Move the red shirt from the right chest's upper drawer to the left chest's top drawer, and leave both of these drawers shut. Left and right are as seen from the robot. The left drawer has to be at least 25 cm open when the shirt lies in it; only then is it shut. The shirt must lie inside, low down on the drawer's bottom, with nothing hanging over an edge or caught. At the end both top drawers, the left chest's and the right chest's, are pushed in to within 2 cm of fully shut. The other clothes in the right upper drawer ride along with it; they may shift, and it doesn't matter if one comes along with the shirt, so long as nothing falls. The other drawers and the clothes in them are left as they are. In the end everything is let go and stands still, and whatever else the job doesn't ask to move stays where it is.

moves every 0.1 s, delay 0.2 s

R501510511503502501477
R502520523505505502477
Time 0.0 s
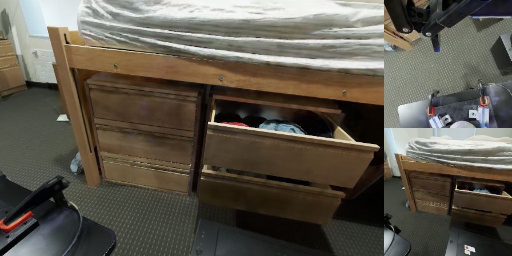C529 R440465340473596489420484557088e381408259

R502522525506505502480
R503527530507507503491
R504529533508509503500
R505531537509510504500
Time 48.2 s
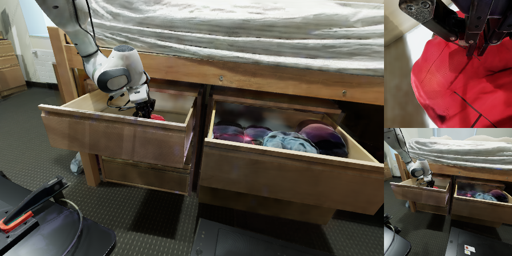C529 R457607454514594532550466579010e406469366

R499497503
R498497501
R498497501
R498497501
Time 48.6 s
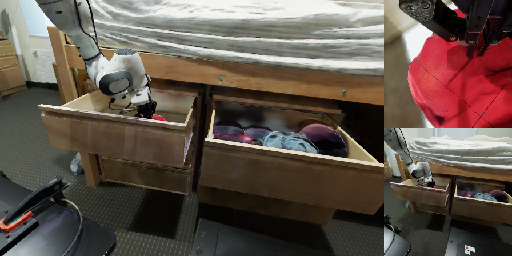C529 R458609454514594532550465579010e407471366

R498497500
R498498500
R498498500
R498498499
R499498499
R499498499
R499498499
R499498499
R499498499
R499498499
R499498499
R500499498
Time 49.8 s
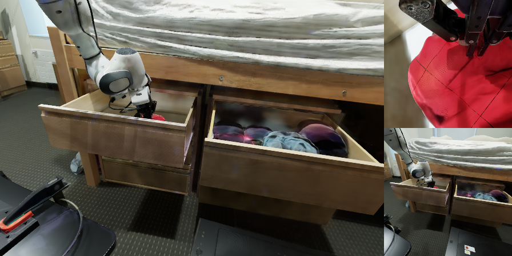C529 R457609455513594532550466579010e407471366

R500499498
R500499498
R500499498
R500500498
hold
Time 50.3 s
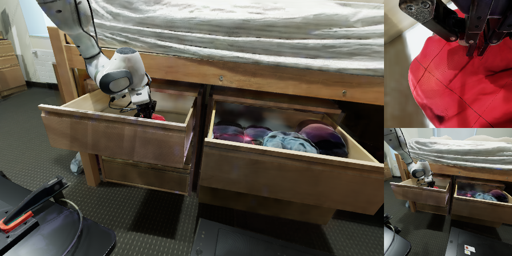C529 R457608455513594532550466579009e407471366

hold
hold
hold
hold
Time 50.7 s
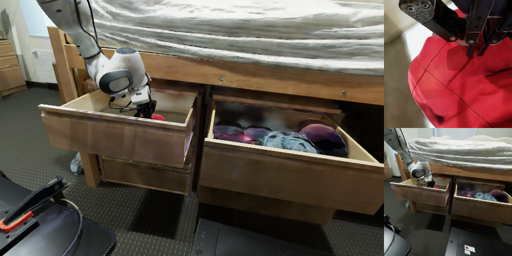C529 R457608455513594532550466579009e407471366

R500500499500500500536
R500500499500500500536
R500500500500500500534
R500500501500500500524
R500499502501500500515
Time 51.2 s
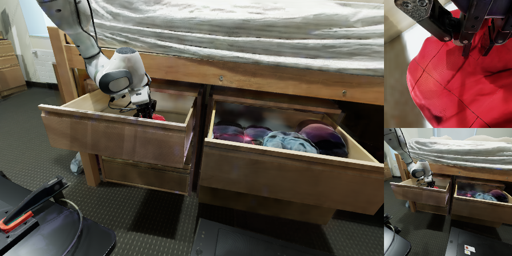C529 R457608454513594532550466580025e407471366

R500499502501500500505
hold
hold
hold
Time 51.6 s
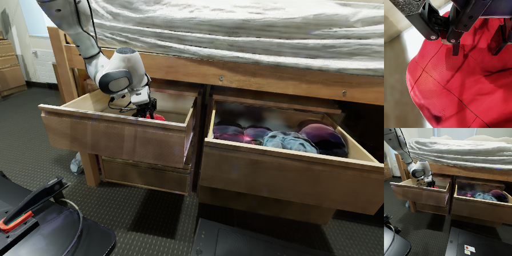C529 R457608454512594532550466580045e407470366

hold
hold
hold
hold
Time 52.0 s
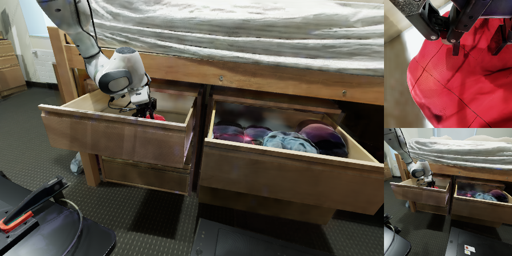C529 R457608455512594532550466580045e407470366

R501485499499497499500
R501469499498495500500
R500449497496491500500
R499435494494489501500
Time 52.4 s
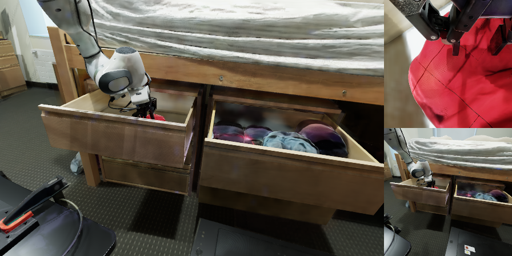C529 R457607455513594533549465580045e407469365

R499429482492487501500
R498428471491487501500
R496445456491486500500
R495461446491486500500
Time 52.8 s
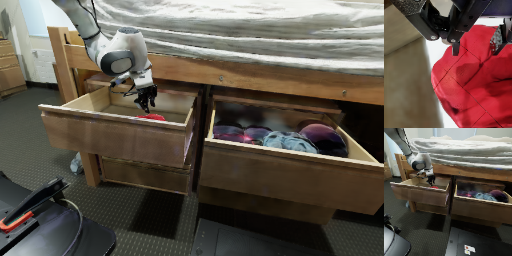C529 R458590457509594533541466585045e407457362

R495475439491486499500
R496487451492490500500
R497493452493491500500
R498496451494491500500
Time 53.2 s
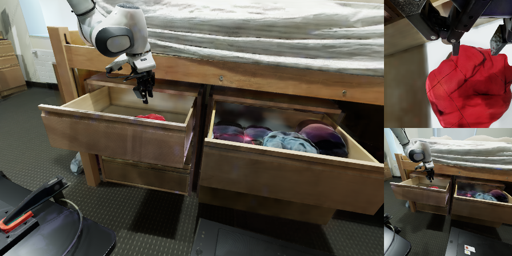C529 R458577446506595529528470591045e407442355

R498497447494490500500
R500497457496492500500
R501495457497492500500
R501494456497492500500
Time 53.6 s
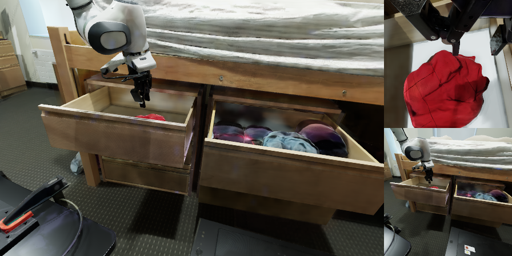C529 R458576433503597525520475595045e408435350

R501495450497491499500
R502495459497493499500
R501496458497492499500
R501496457497491499500
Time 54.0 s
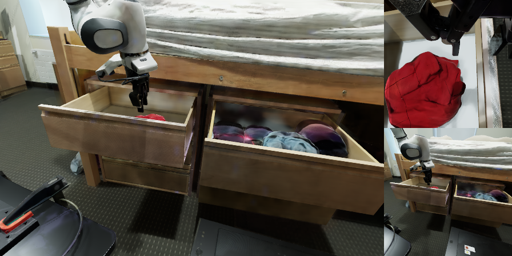C529 R458576421501597523512477597045e411430344

R502498452496490499500
R503498462497493499500
R505511470498495499500
R506524478499497499500
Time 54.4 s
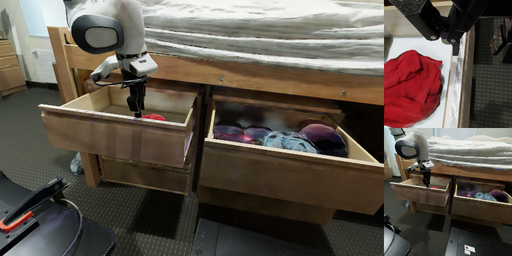C529 R458576409500598520503480598045e413426340

R506526485
R509536493
R511545500
R511540504
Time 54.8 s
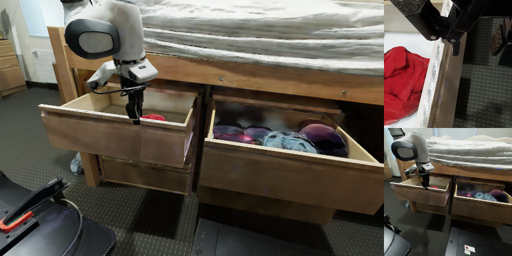C529 R458580401499598519498481598045e417426338

R512537511
R513532517
R513524523502502500500
R512519526503502500500
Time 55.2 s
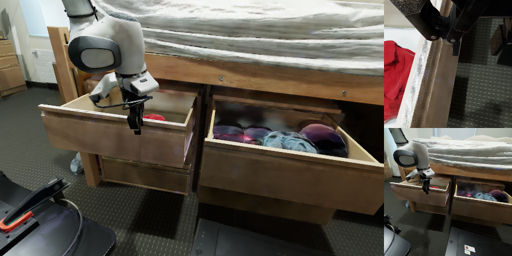C529 R459588400499598518498482598045e421432341

R512515526504503500500
R512512526504503500500
R513512530504503500500
R514511538505504499500
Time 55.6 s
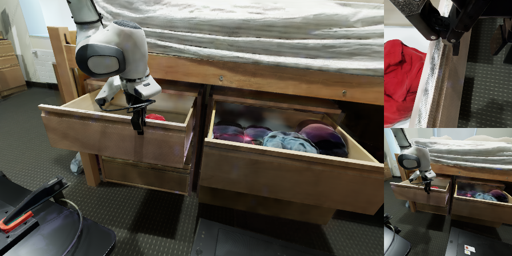C529 R460591406499598521498479598045e424436343

R515511549507504499500
R516511557508505499500
R517511561509506499500
R517511563509507499500
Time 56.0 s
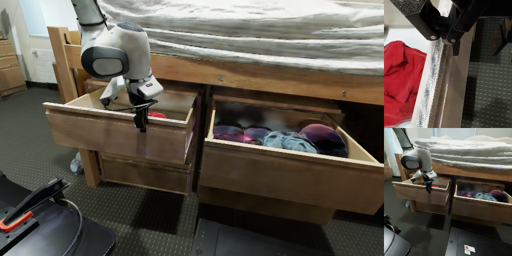C529 R461592413499597525499475597044e425439345

R517512563509507499500
R516513563508507499500
R514514549506507500500
R514515548506507500500
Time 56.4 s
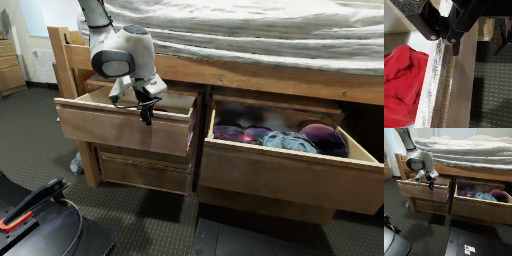C529 R463591428501595533501467595044e426445348

R512515549506507500500
R512515553507507499500
R510516544505506499500
R510515548506506499500
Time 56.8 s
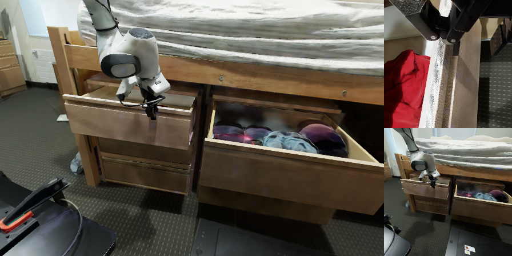C529 R466591441502592539504461592044e427451351

R511515551506506499500
R512515555507507499500
R511515546506506499500
R511515548506506499500
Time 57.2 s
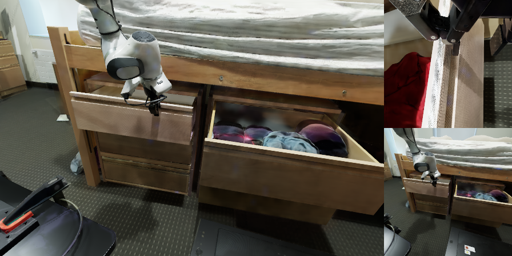C529 R467592453503590544506456589044e427458355

R512516549506506499500
R512516553506506499500
R510517544505505499500
R510516540504504499500
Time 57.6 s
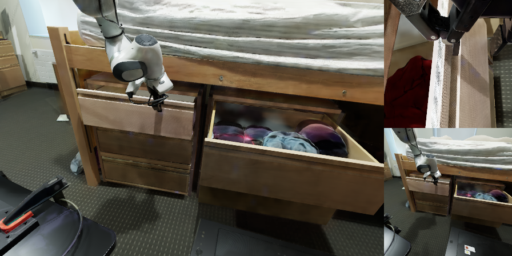C529 R470592465505586550510449586044e426466358

R510515536504504500500
R511511512501503500500
R510508489498502500500
R508507475496501501500
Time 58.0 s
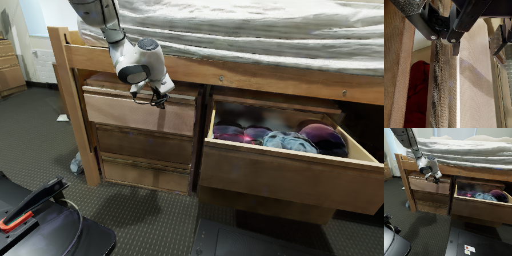C529 R472592475508583555512444582044e425474360

R509504462495501501500
R507501453495500501500
R504498452495499501500
R503498449495499501500
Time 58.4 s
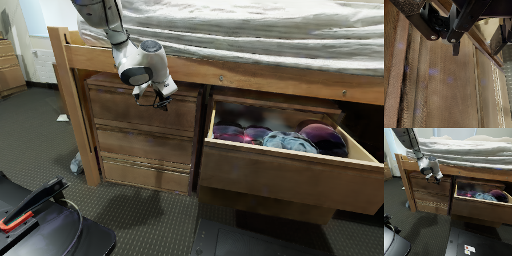C529 R476594470509584554514445583044e427473359

R503498446495499501500
R504499444495499501500
R501501454495499501500
R502501453495499501500
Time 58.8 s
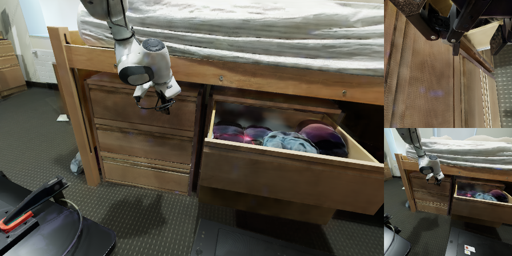C529 R480593458509585552513447584044e433466353

R503501452495499501500
R504501448496499501500
R503502457496499501500
R505502455496499501500
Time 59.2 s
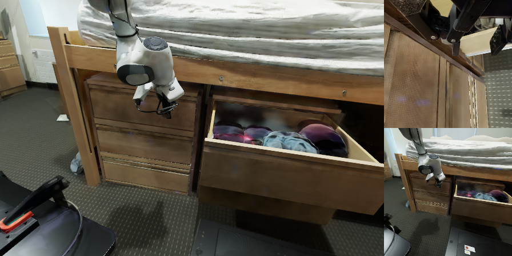C529 R482592446508587549513450586044e439460347

R505502453496499501500
R506501449496500501500
R504502458496500501500
R505502456496499501500
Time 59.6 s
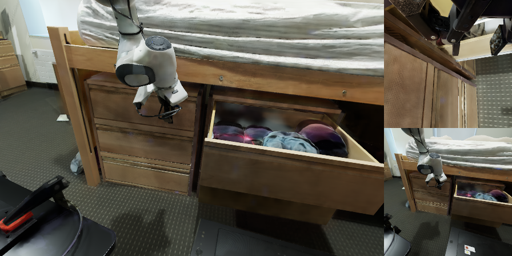C529 R485592434507588547512452587044e444455341

R505501455496499501500
R506501451496499501500
R505502459496499501500
R506502457496499501500
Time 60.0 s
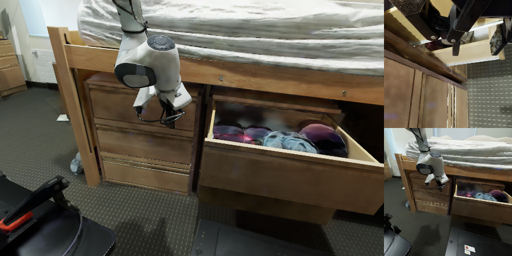C529 R488591422507589545512454588044e448451334

R506502455496499501500
R506501451496499501500
R504501460497499501500
R506501458497499501500
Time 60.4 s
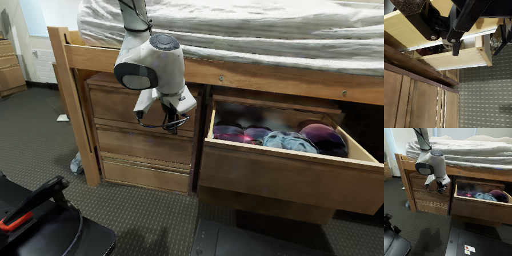C529 R491591410506590543512457589044e451448328

R506501457496499502500
R507502452496499502500
R504502461497499502500
R504502459497499502500
